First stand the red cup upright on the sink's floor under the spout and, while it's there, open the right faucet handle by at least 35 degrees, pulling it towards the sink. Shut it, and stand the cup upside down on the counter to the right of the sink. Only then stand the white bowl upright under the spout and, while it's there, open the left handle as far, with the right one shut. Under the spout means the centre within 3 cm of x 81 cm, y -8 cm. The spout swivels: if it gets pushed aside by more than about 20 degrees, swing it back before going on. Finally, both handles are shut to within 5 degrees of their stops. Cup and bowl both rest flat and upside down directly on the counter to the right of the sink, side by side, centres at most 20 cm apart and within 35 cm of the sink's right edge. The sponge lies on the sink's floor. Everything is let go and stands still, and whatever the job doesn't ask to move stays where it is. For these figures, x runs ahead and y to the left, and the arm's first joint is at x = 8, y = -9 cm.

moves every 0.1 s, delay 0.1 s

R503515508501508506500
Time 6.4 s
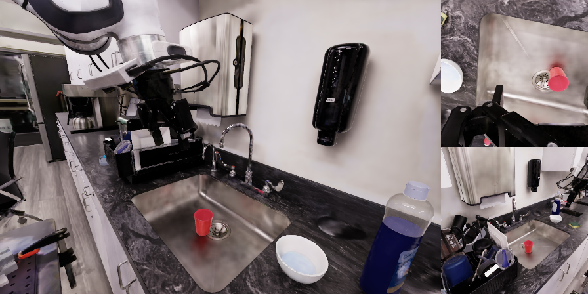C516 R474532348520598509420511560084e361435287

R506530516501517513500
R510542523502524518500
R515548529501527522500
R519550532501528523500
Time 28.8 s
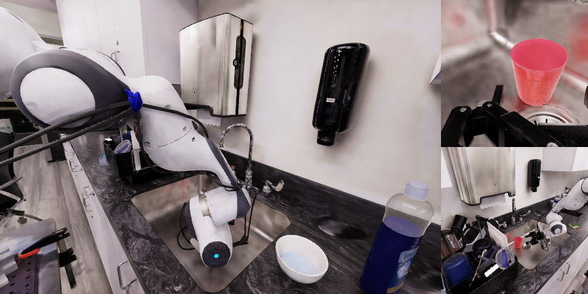C516 R499622416497535594600501503084e446498326

R501499504
R500500503
R499500503
R499501503
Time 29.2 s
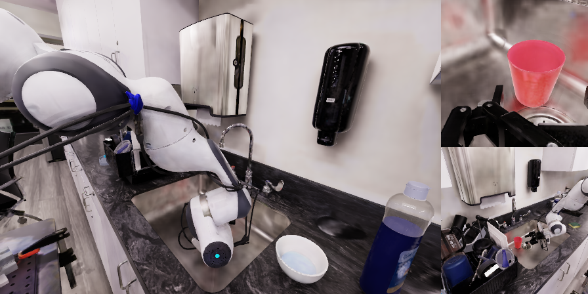C516 R500622417498535594600500502084e446498326

R498501502
R498501501
R499502499
R499502498
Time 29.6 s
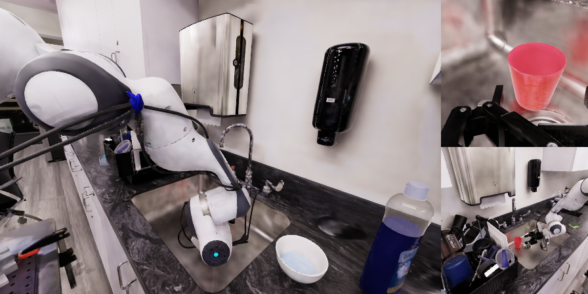C516 R499622418498534594600500502084e445498326

R500502497
R500502497
R499501498
hold
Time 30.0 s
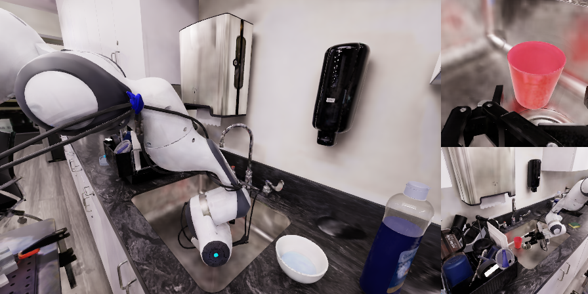C516 R499622417498534594600500502084e445499326

hold
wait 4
R500509511501500500500
R499518522503500500500
R499524533504500500500
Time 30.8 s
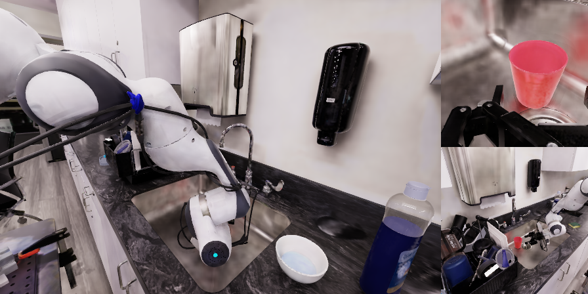C516 R499623418498534594600501502084e445499327

R500528540504501500500
R503526542504501500500
R507523542503501499500
R510515530
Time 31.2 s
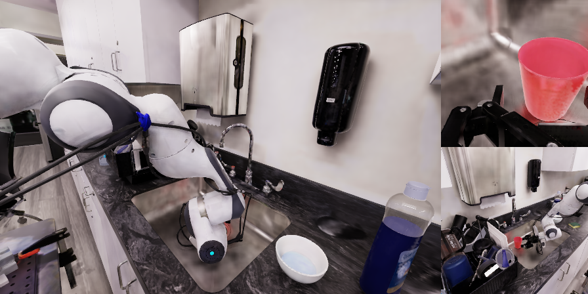C516 R496629428497532595600501503084e445506331

R512509519
R512505509501502500460
R512503504501502501460
R510502503501502501460
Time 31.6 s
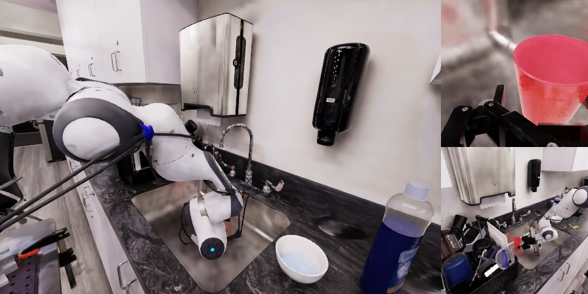C516 R496632433497532595600499503077e444512334

R509501503502502502460
R507502503502502502460
R505502502501501501460
R503502500501501501460
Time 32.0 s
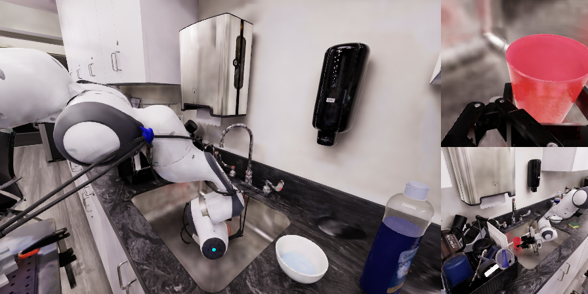C516 R498632434498531595600500502067e444513334

R501502499
R499502498
R498502498
R498502498
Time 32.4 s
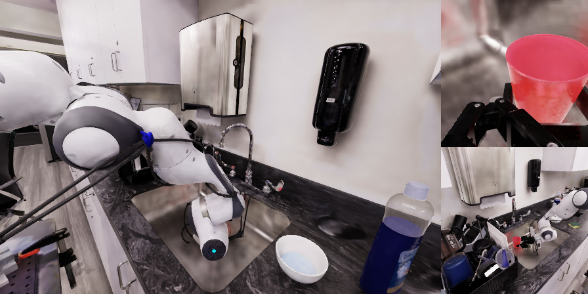C516 R499632434499530595600501501067e444514334

R500480484491497499490
R502459469483494499490
R501443450475493498490
R496428437471493498490
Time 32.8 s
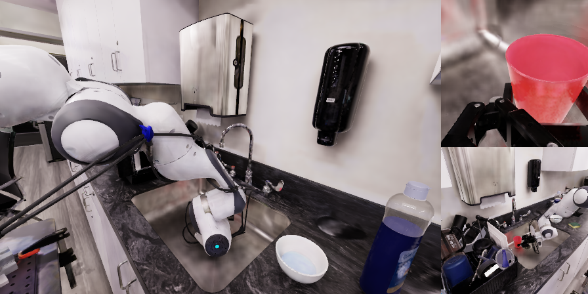C516 R501630431498537593600500503067e444508333

R486425426469494497490
R476429419467494497490
R468435415466494498490
R465440413466495498490
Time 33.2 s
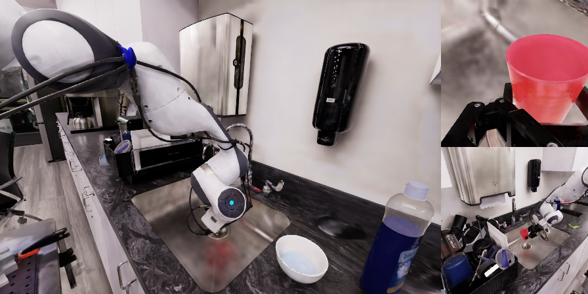C516 R505613412495563577600497509067e438483332

R465442414467496498490
R466442414468496497490
R468444416468497497490
R469446417468497497490
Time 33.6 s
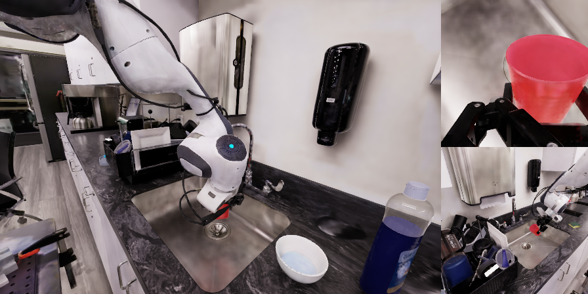C516 R503599388496586551599496515067e424463332

R472452422468498496490
R474457427468498496490
R478466434468498495490
R481472440469498495490
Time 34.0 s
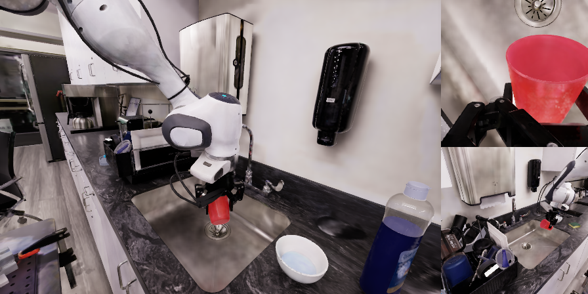C516 R502586366501599517598496520067e411451331

R485479445469499495490
R487484448469499495490
R490488450468499495490
R493491451468500495490
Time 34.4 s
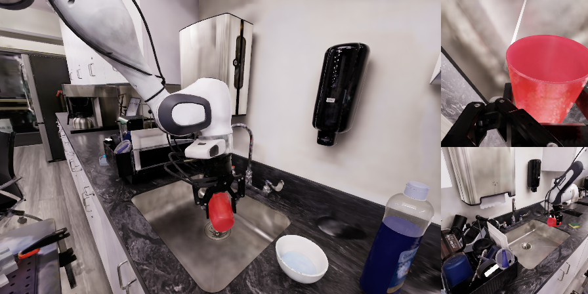C516 R503579352511598484597493525067e404448333

R497495453467500495490
R502498454466500494490
R508500456464500493490
R513500458463500492490
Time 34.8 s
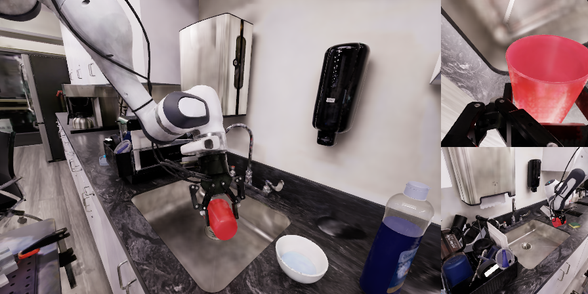C516 R505577342520588456595493530067e401450340

R516500460463500491490
R519500461462501490490
R521498461462501490490
R522497462461500489490
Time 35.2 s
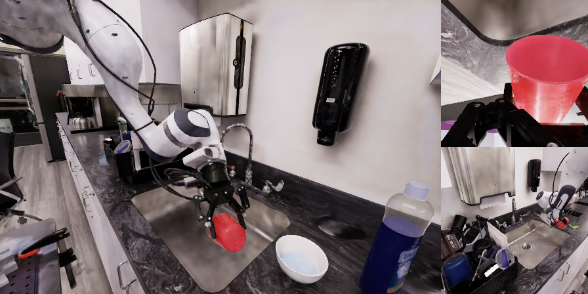C516 R509580334529567432594494534067e401462355

R523495463461500489490
R523493463461500488490
R524490465461500487490
R524488466460500487490
